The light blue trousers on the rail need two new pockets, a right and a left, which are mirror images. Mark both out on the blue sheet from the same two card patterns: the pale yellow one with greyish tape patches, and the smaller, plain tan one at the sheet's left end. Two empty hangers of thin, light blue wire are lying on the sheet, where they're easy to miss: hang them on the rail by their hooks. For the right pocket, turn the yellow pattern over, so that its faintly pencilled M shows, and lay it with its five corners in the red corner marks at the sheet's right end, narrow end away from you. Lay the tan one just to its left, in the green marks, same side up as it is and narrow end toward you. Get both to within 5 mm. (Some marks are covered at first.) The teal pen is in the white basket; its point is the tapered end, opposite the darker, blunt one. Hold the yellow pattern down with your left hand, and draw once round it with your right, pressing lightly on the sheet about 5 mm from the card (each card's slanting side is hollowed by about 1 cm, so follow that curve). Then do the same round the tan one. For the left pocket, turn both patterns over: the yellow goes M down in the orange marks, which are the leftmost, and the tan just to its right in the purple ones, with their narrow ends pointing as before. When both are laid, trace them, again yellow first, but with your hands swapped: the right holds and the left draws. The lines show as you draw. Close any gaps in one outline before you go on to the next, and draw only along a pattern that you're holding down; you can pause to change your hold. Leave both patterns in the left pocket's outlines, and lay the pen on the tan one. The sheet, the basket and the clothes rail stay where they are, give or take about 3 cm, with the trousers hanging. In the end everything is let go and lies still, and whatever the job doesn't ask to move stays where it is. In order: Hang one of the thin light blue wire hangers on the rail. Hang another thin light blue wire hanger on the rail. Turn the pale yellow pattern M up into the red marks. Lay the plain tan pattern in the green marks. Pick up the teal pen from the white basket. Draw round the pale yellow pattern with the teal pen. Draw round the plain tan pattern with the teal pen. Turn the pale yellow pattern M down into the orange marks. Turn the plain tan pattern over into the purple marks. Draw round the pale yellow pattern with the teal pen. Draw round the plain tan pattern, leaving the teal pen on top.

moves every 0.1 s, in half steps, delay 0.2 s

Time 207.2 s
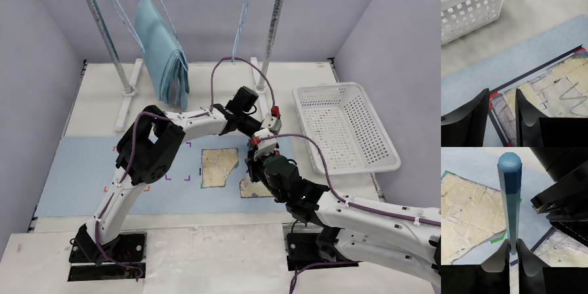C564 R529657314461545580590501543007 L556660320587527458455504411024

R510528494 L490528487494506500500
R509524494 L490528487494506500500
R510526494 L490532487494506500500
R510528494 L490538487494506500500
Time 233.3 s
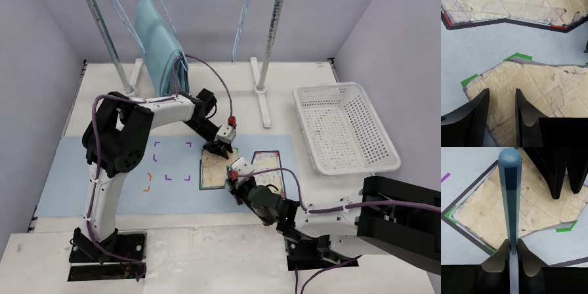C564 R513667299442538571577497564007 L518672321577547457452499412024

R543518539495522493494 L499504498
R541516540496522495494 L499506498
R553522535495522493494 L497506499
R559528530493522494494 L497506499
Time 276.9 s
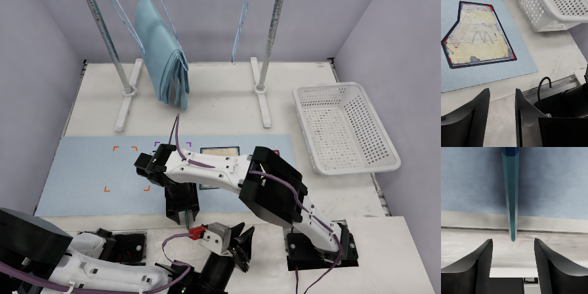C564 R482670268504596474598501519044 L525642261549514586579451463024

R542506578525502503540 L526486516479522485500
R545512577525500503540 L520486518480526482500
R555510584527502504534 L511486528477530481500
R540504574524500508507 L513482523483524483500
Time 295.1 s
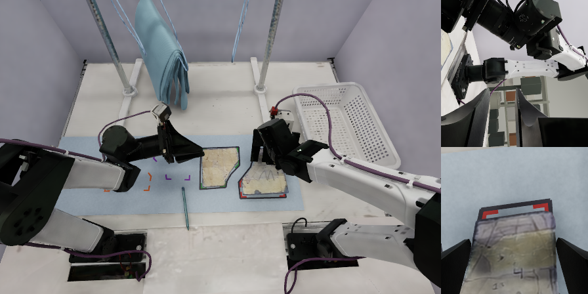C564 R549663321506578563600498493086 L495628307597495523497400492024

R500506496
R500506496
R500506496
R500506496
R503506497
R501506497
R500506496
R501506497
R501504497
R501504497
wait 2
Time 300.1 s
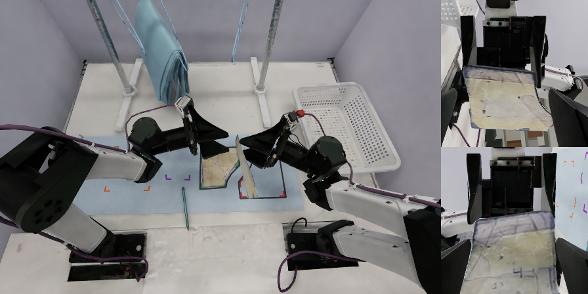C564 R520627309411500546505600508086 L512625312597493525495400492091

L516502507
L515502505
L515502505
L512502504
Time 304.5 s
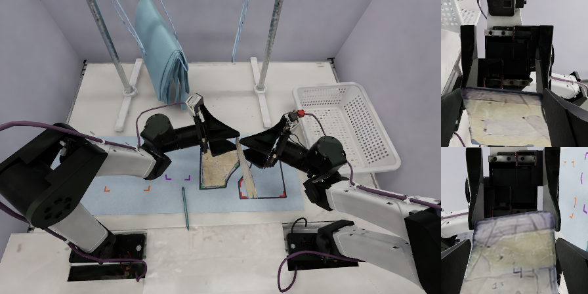C564 R520627309412500547505600508086 L519626314597495525496400492079

hold
hold
R500500500500500500514
R500500500500500500505
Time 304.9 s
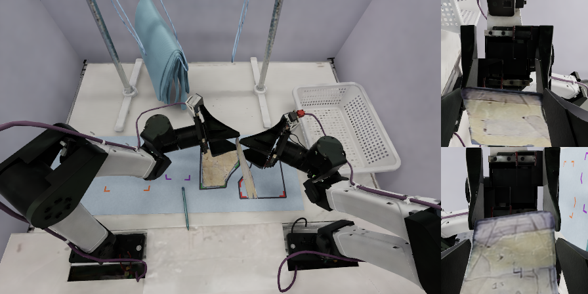C564 R520627309411500546505600509086 L519626314597494525496400492079

R501498502500500500505
R501500502
L501504502
L501504502
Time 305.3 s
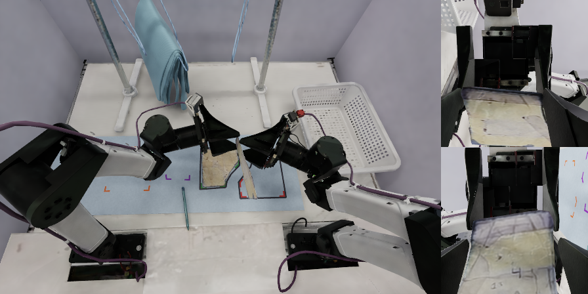C564 R520626309411500546505600508090 L519625313597493525495401490079

R529500508 L494504500
R557498514 L487504499
R549512521499504492500 L472514505496496510490
R526528522496504484500 L459520510496494517490
R493552516492502475500 L445540513493492526490
R484570519492504469500 L438562516491490532490
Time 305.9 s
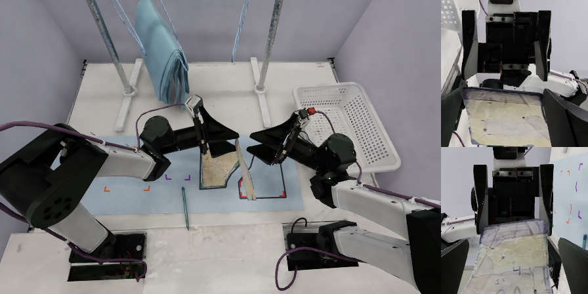C564 R527626312413500550505600508090 L518626313597494525496400492079

R485584523492508462500 L435590511485492538490
R492576523492510469500 L452584504485496534490
R491578521491512461500 L442576499486494540490
R486578519492512452500 L430562498485492545490
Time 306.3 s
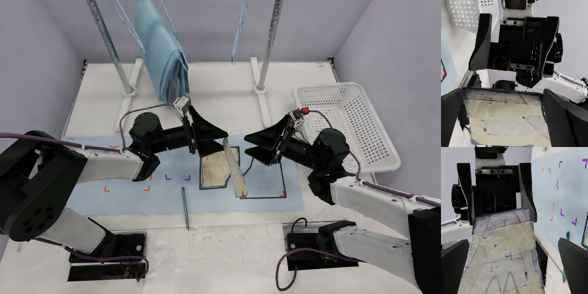C564 R525633314414512550517598505090 L510632316595506530508400496079

R486562514495508459500 L438548495489494539490
R489564511493508455500 L428554496485492545490
R494570507492508452500 L423570496479492551490
R488570503491506445500 L408572500476492559490
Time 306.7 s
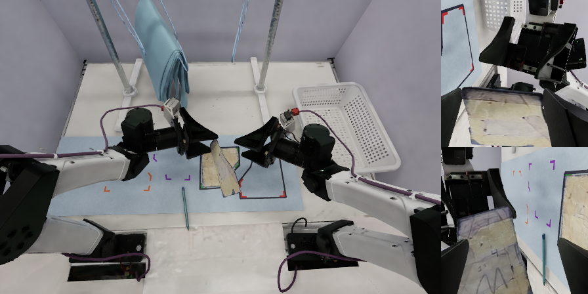C564 R522640315418526551531595501090 L503636317592519535521402499079

R485566500492504441500 L399556510479490560490
R490568497491504439500 L393544508479494560490
R494570496489506435500 L392544498475496562490
R498570490488508436500 L387540487472500560490
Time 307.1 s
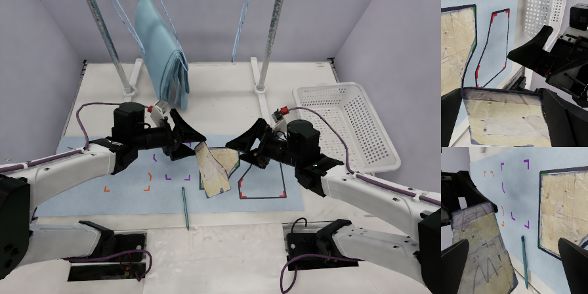C564 R517646315426545551551586499090 L490644319582544538544411509079

R499564487489508435500 L384534479472502560490
R510554492490508448500 L407528472476506548490
R512548491492508447500 L408526470473508547490
R511546489492508447500 L403526467472510548490
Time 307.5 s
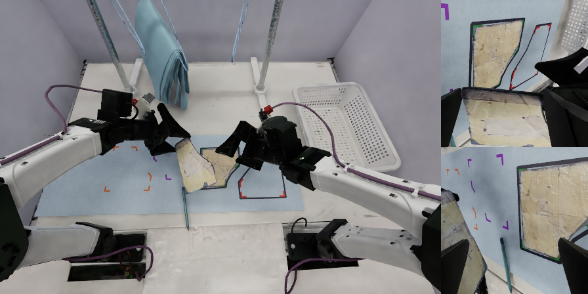C564 R513651314440563549571571497090 L476647322566565537564425518079

R509540490495506455500 L416522473473508541490
R505536485494504453500 L407518477474508543490
R511540485495506450500 L403520472472510543490
R512534487495506455500 L416518473474510538490
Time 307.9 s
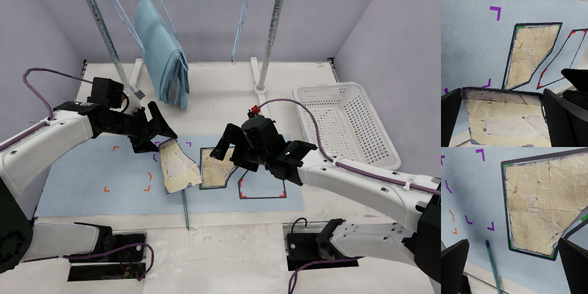C564 R511654312452573548582557495090 L465649323552579532577440522079

R508534482495506455500 L408520478474512538490
R513536480496508452500 L406524479473514541490
R515534483496508457500 L414520483475514536490
R513536480498508456500 L409526487476514537490
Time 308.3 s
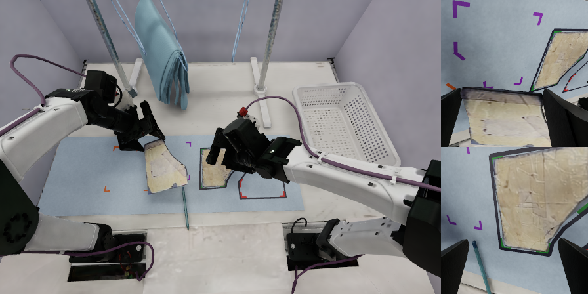C564 R509656310463580548590544495090 L455651323540588527586454524079

R520536479498510456500 L407528487477514539490
R519532482499510455500 L410528490476514537490
R515532479501508454500 L408534496476516537490
R520532479503508454500 L406536496476516537490
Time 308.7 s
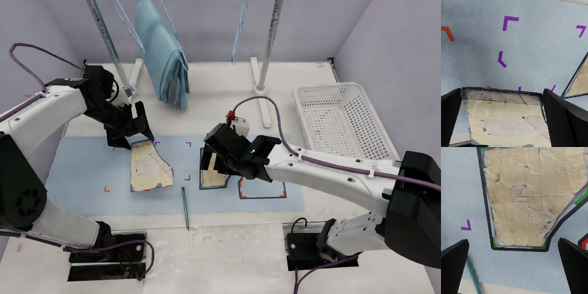C564 R506658307478586547596527495090 L443656326523595519594473522079

R522530480503508454500 L406536496476516537490
R514534481504504462500 L417538496476514531490
R507536486503502469500 L431536495477510524490
R504536490503502475500 L446532493479508517490
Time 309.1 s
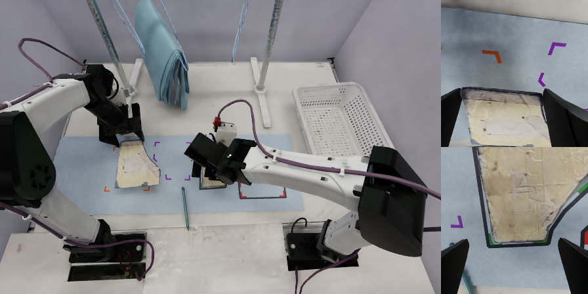C564 R503661303491588548599513496090 L432663330508599513598490519079

R506530493503502480500 L460524490481506512490
R512530497504502483500 L470518488486504508490
R518530502505504485500 L478514487490504506490
R521532505504504488500 L481512486491504504490
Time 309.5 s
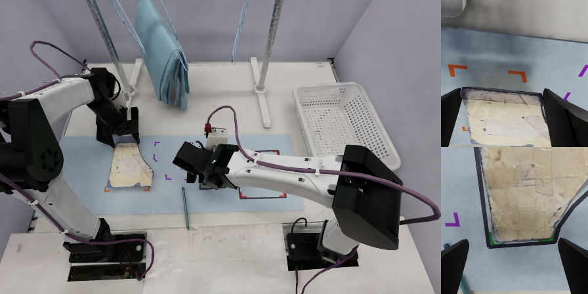C564 R501665301496588547600506497090 L426669331501600507599498517079

R521538505504504488500 L482514481488504503490
R521540505504504488500 L484520476486504501490
R524544501503504486500 L485522472484502502490
R530550499502504484500 L486522469484502502490
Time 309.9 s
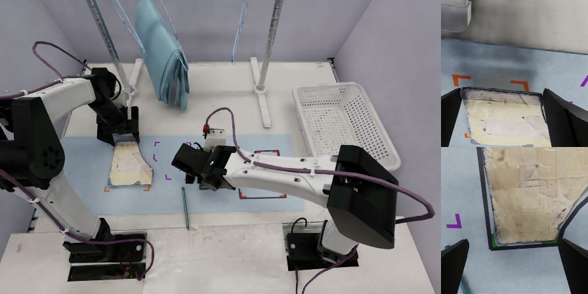C564 R499666301495587548600507497090 L425670333500600509599499516079

R533546498502504484500 L485516467486502501490
R533538498502504484500 L486514465484502502490
R532532498502504484500 L485512463484502502490
R532528498502504484500 L486508465484502502490
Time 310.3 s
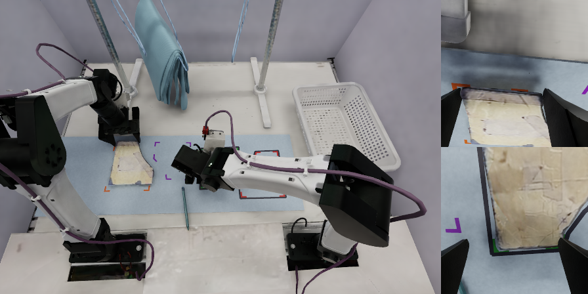C564 R499668301495587548600507497090 L425672334500600510599499516079

R532528498502504484500 L485508463483502500490
R532528498500504485500 L487508462483502500490
R529526497500502485500 L487508462483502500490
R522518496500502489500 L493506466483502500490
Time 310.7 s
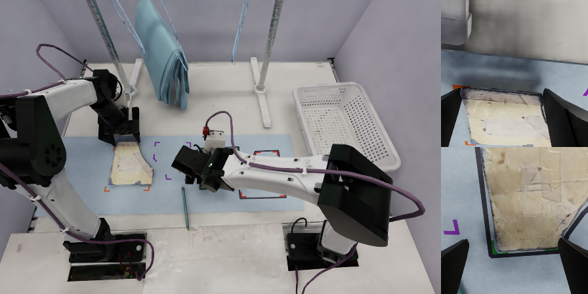C564 R500669302496587549600506497090 L425672334499600510599499516079

R516508496500500494500 L499502475487502501490
R509502496 L501500487494502500490
R506500498 L501496497
L501496504
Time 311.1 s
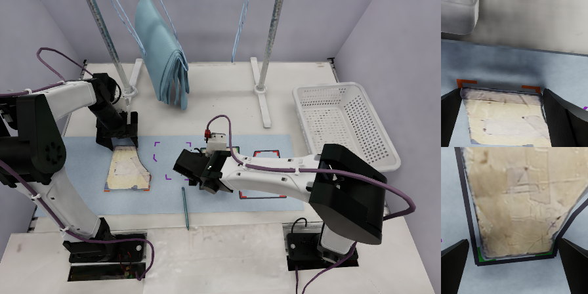C564 R503672301501587549600501496090 L423674330499600503599501515079

R500496500 L501496504
R498496501 L501496504
R498496501 L501496504
R498496501 L500496504
R498496501 L500496504
R498496501 L500496504
R498496501 L501496504
R498496501 L501496504
R498496501 L501496502
R497496499
R497496499
R497496499
R498496501
R498496501
R497496499
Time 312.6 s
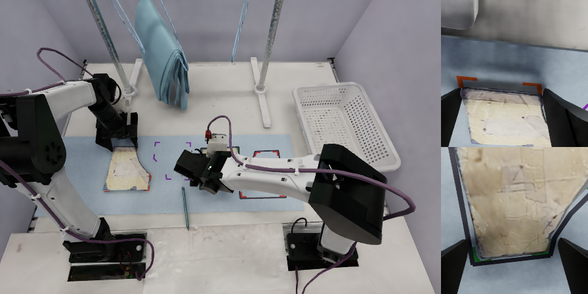C564 R503672301502587549600500496090 L423673329499600502599501515079

R497496499
R497496499
R498496501
R499502503500500500500 L500502500500498500514
R499506503499502498500 L500502500500498500512
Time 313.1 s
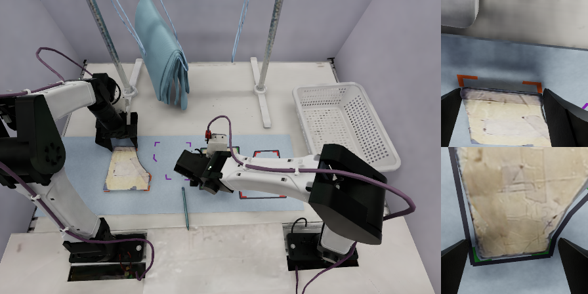C564 R503672301502587549600500496090 L423673330499600502599501515079

R500512504 L500502500500500500512
R498516505499502496500
R498516505
R497514503
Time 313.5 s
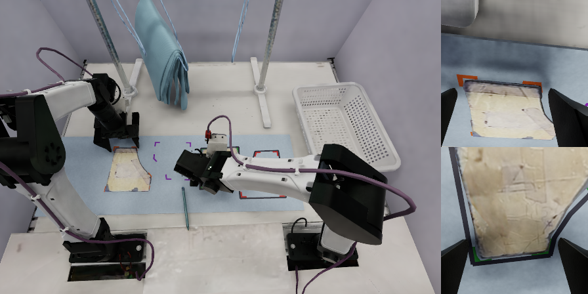C564 R503672301502587549600500496090 L423673329499600502599501515090

R497514503
R497514503
R497514503
R497516503
R497514503
R497512503
R497506503
R499502503
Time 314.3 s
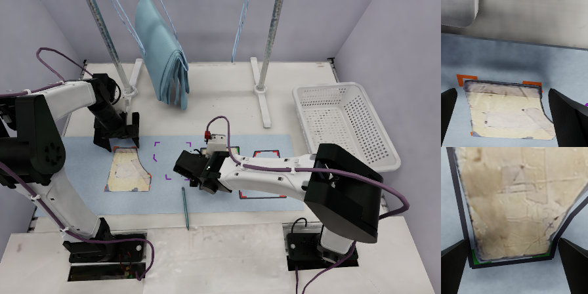C564 R503674301503587549600499496090 L423673329499600502599501515090

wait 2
R501502504
R504504505500502500500
R505504507 L498488507504500500500
R506506509500504500500 L499476513509500501500
R506506509 L499474513511500500500
R506506509 L500468511507500502500
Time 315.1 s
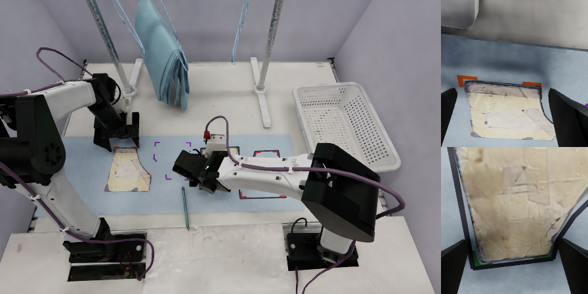C564 R503674301503587548600498496090 L423673330499600503599501515090

R507504506 L500468504
R507506506 L500472500497500499500
R507504506 L499470498
R505504507 L500466500496500500500
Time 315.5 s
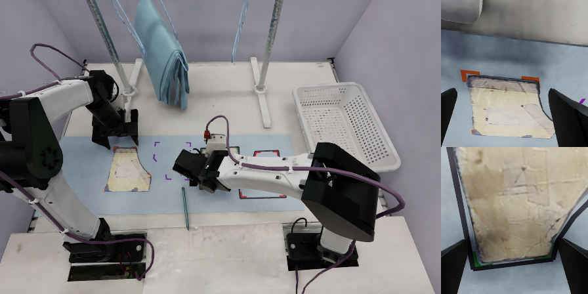C564 R503674301503588548600499496090 L423670330498600506599501515090

R506504504 L501464502
R506504504 L501462502497500499500
R506504504 L499468503
R506504504 L501474502
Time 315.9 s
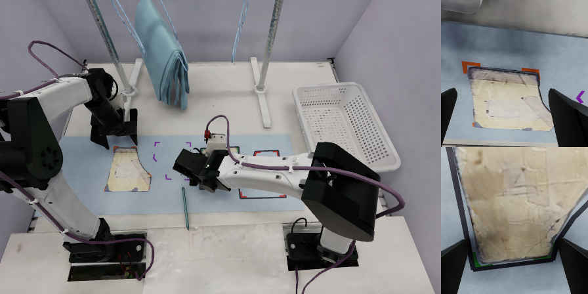C564 R503674302503588548600499495090 L423668330499600504599501515090

R506504504 L502478506
R506504504 L500480506
R506504504 L501480508
R506504504 L499482509
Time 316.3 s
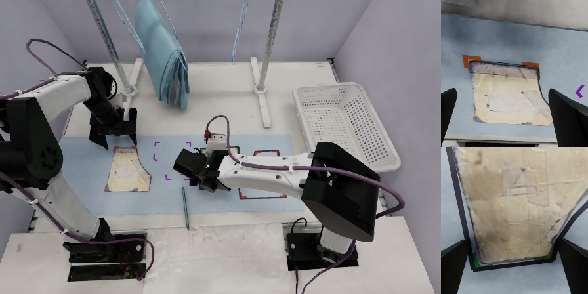C564 R503674302503588548600499495090 L423667329499600502599501515090

R505504502 L501484508
R505504502 L500488506
R505504502 L501494502
R505504502
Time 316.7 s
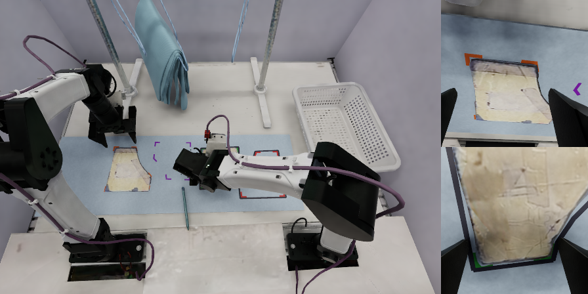C564 R503674302503588548600499495090 L423665330499600503599501515090

R505504502
R505504502
R505504502
R505504502
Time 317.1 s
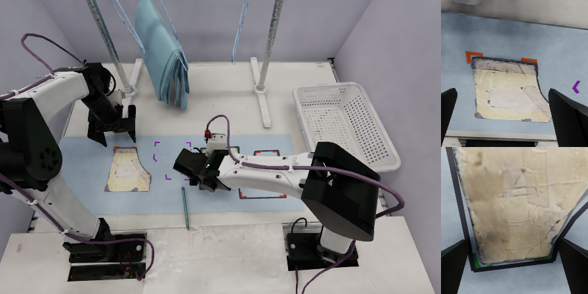C564 R503674302503588548600499495090 L423664330499600503599501515090

R505504502
R504504500
R504504500
R504504500
R504504500
R504504500
R504504500
R504504500
R504504500
R504504500
R504504500
R504504500499502498500
R504504500500504500500
R504504500
R504504500
R504504500
R504504500
R504504500
R504504499
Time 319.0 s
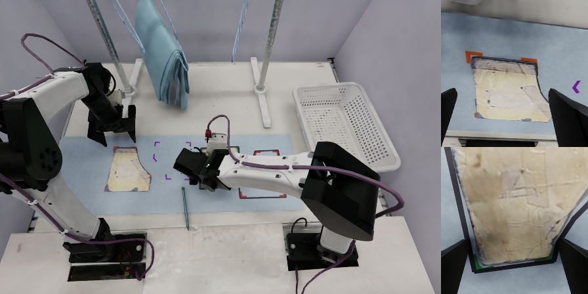C564 R503674302503588548600500493090 L423664330499600503599501515090

R504504499
R504504499
R504504499
R504504499
R504504499
R504504499
R504504499
R504504499
R504504499
R504504499
R504504499
R504504499
R504504499499502498500
R504504499499502498460
R504504499499502498460
R503498497499502498460
R502498495499502498460
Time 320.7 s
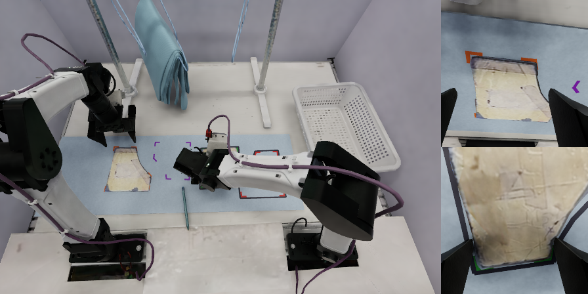C564 R503674303504587548600500493081 L423664330499600503599501515090

R502498495499500498460
R502498495
R502498495
R502498495
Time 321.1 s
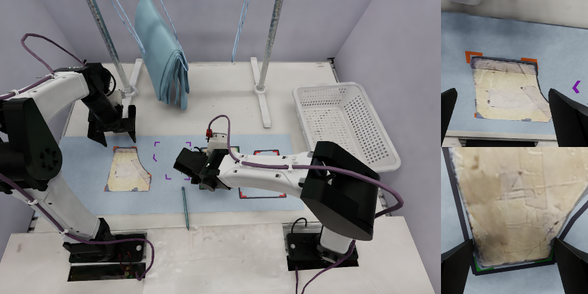C564 R503674303504587549600500492080 L423664330499600503599501515090

R502498495
R502498495
R502498495
R502498495
R502498495
R502498495
R500498496
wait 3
R494482500501500504490
R491468504503500507490
R494444502501500504490
R496420501501500502490
R493422503
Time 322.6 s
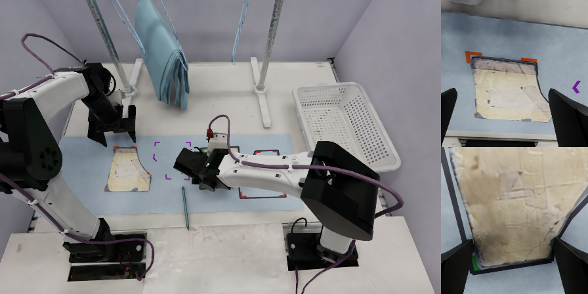C564 R504674302506588548600498491080 L423664330499600503599501515090

R487434505504500509490
R491452504504500511490
R489460504504500511490
R481460507506500515490
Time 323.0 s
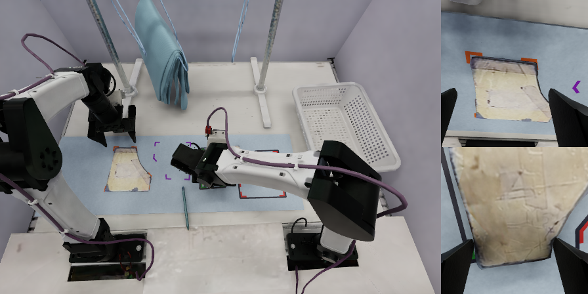C564 R505669302510588546599493491080 L423664330499600503599501515090

R480460508508500516490
R478462509508500516490
R480472508505500513490
R486488508503500507490
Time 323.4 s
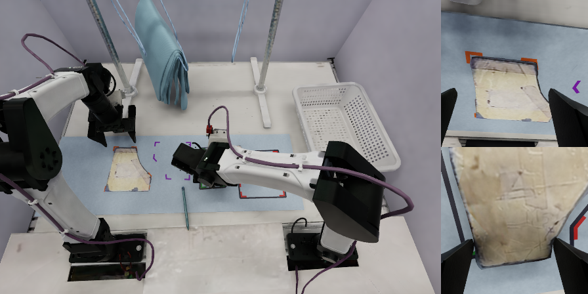C564 R506668301510588546599493491080 L423664330499600503599501515090

R490502506
R494506502
R497506499
R500506500
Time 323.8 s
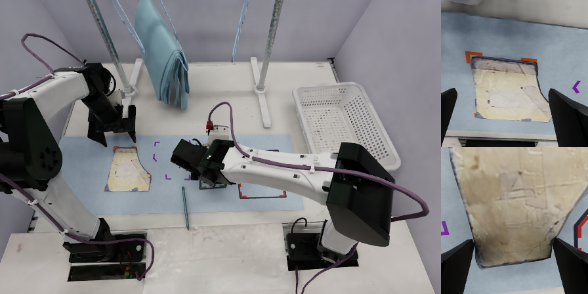C564 R504663302505588548600499491080 L423664330499600503599501515090

R499508498
R502508499
R501506497
R502506499
R501506497
R502506499
R501506497
R502506499
R501506497
R502504499
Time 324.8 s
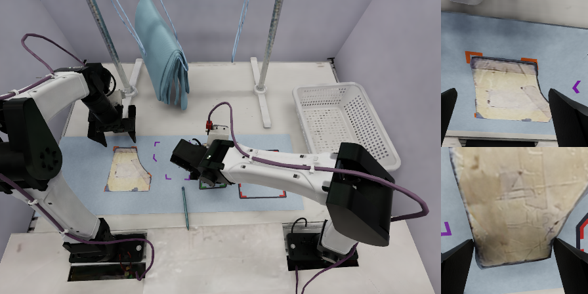C564 R503663303505587548600500491080 L423664330499600503599501515090

hold
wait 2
R496484501500500515490 L531496496508494488500
R493468505501498530490 L560490494517490478500
R494468502502498532490 L561488495519490477500
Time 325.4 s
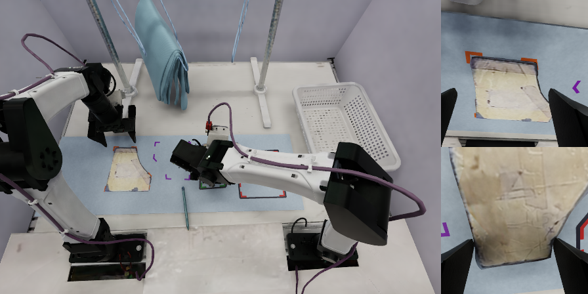C564 R503664303505588548600499491080 L423665330499600503599501515090

R489454504502496538490 L577466521530488473500
R473444508504494542490 L591454546539488469500
R466446507504492542490 L596456548539486467500
R473446508504492548490 L605456536538486459500
